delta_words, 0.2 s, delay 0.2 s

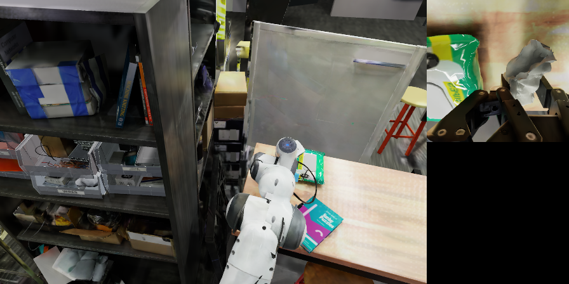R 356 1002 962, 19 85 49, -94 2 33, 37. Camera 1052, 0 66 75, 100 0 0

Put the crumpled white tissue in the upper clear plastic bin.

R left 5 up 16 near 6 tipaway 1 close 37
